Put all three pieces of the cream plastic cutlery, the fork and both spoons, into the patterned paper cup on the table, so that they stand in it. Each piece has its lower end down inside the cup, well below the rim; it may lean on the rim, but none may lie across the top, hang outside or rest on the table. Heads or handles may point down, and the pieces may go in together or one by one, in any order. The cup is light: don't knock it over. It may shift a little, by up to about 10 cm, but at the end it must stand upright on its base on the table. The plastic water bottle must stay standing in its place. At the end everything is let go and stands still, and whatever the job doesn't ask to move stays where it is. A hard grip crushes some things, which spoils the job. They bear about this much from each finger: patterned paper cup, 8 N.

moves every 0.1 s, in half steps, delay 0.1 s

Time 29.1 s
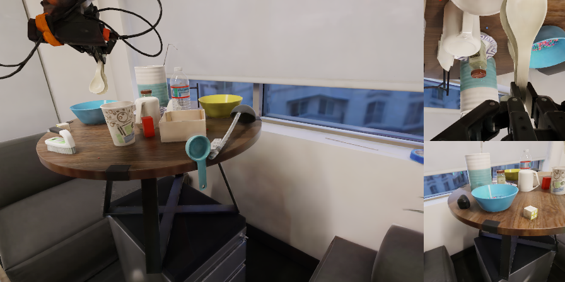C521 R425501420487563577401494487010e350458285

R529546493537488494490
R513574489531490496490
R499574490523494497490
R489578493514496498490
R487574494508498497490
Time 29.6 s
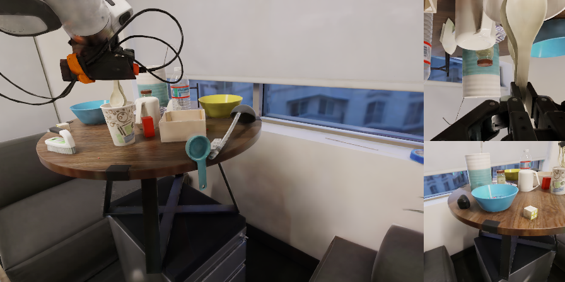C521 R432512419483549586402499481010e360460281

R487570494506498499490
R488548497
R490542497
R492538499
R492538499
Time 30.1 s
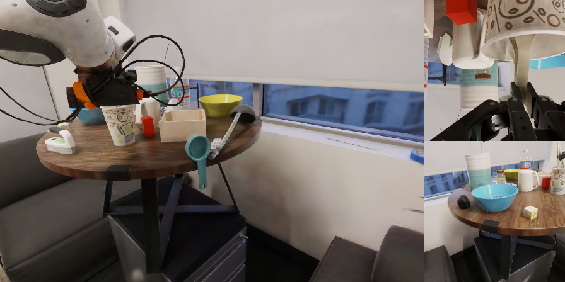C521 R431522418482547586402499480010e364461279

R492538499
R492534499
R494530499
R494528499e504498502
R494526499e504498502
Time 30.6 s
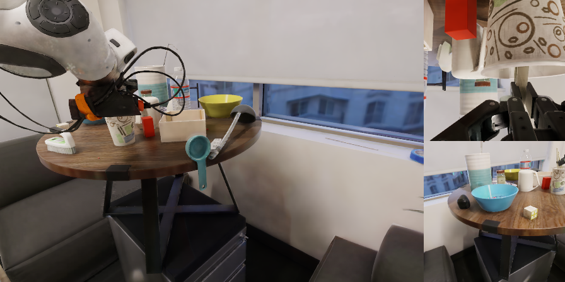C521 R431526418482547586402499480010e366461279

R494528499
R496524500
R496518500
R494510499
R494508501
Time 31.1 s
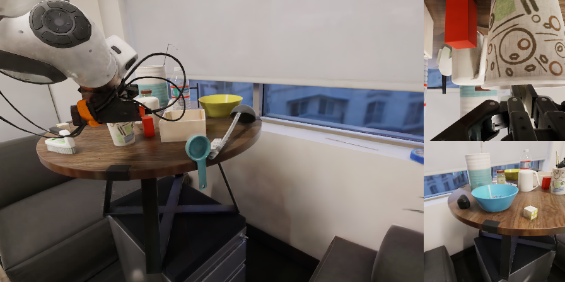C521 R431529417482547586402499480010e367460280

R494506501
R494506501
R494502499
R496498500
R498496500
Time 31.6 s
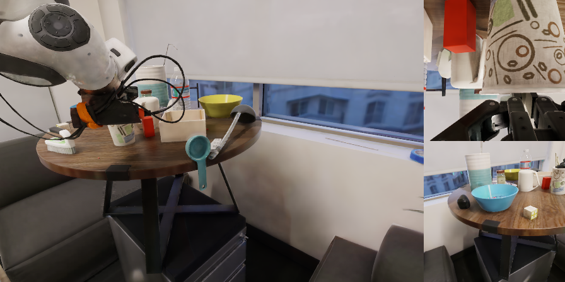C521 R430531418482547586402500480010e367460280

R498494500
R498496500
hold
hold
hold
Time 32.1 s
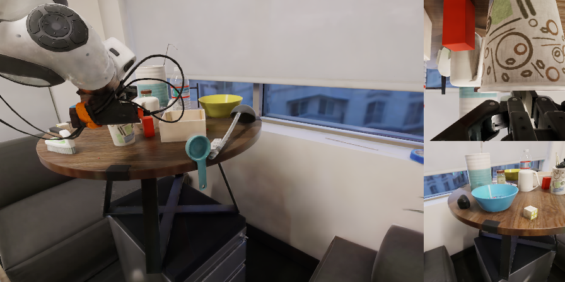C521 R430530418482546587402500480010e367461279

hold
hold
R500500500500500500514
R500500498500500500514
R502500498500500500514
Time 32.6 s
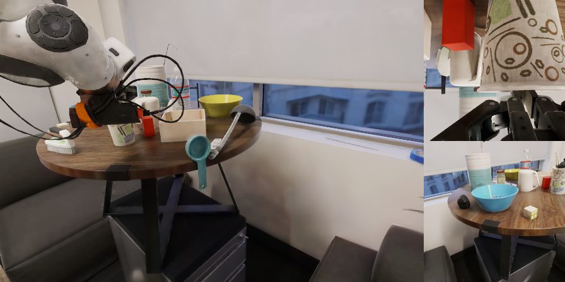C521 R430530418482546587402500480017e367461279

R502500498500500500506
R504486484
R505470470
R510440447498500500515
R511412427498500500515
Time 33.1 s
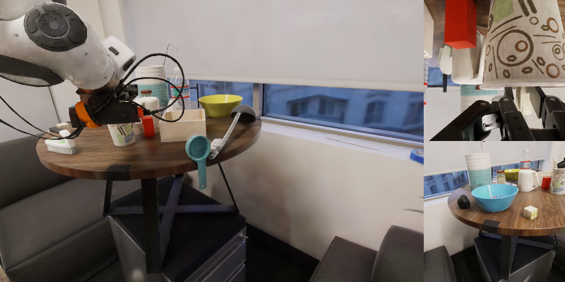C521 R431528416483545587402501480026e364462278

R508382428496500502540
R503364438496500502540
R497400459494500503540
R493444475492498503540
R491484487489498505534
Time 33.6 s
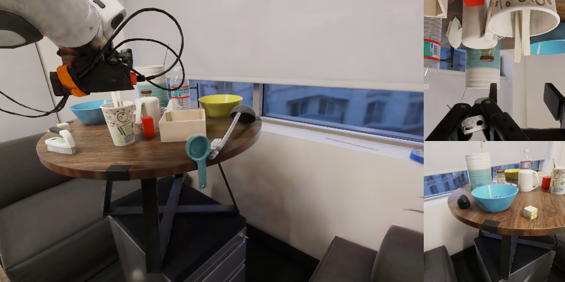C521 R434507407485542589402503481062e353466274

R491504491487498505525
R491508493487498505516
R493508493487498505507
R497506494489498505500
R501504494494500503500
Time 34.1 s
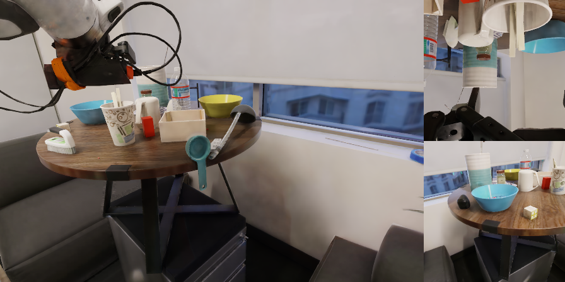C521 R432507406483545588402501480087e352467273

R505504495
R504502498
hold
hold
hold
